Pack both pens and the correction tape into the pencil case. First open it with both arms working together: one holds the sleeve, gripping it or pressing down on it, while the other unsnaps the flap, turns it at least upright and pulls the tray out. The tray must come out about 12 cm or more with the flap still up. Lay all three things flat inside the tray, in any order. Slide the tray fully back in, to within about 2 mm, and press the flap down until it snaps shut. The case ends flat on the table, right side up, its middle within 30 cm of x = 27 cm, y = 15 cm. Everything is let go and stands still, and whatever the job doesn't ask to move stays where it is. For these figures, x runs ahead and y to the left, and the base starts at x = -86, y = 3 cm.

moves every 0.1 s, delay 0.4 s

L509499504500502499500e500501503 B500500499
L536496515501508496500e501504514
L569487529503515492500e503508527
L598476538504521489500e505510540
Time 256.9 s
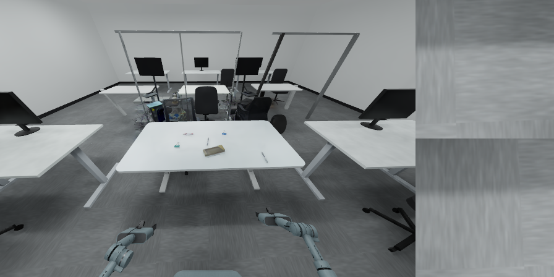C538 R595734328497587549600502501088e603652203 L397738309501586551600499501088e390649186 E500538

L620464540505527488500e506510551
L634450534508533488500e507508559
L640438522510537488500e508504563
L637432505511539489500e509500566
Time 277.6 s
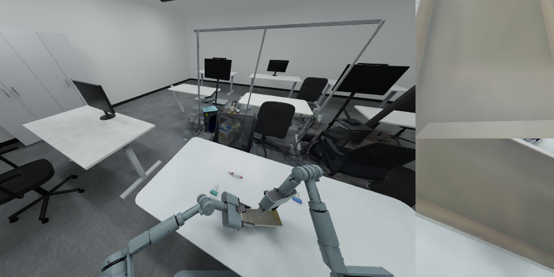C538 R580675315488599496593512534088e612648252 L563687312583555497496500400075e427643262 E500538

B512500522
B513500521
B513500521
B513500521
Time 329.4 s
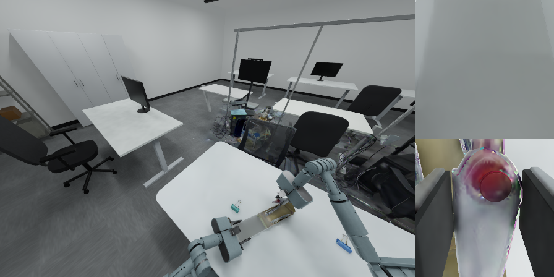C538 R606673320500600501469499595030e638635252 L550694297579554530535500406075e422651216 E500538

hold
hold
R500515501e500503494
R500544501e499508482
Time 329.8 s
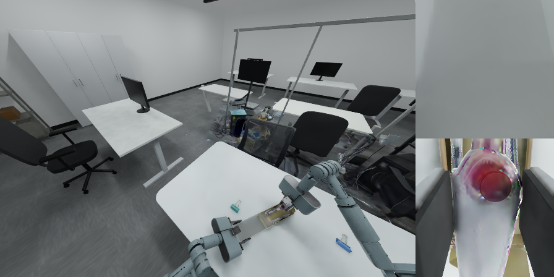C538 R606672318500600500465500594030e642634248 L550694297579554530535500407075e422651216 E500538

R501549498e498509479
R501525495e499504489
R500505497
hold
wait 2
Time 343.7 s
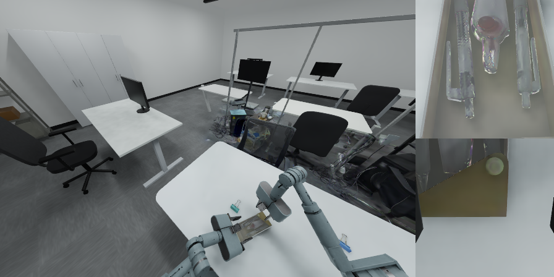C538 R576678312501600500465501594060e618643251 L549685297578554530535501407088e422651215 E500538

hold
hold
hold
hold
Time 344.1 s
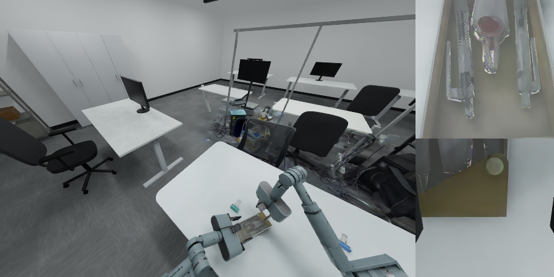C538 R575678312501600500465501594060e618643251 L549685297578554530535501407088e422651215 E500538

done
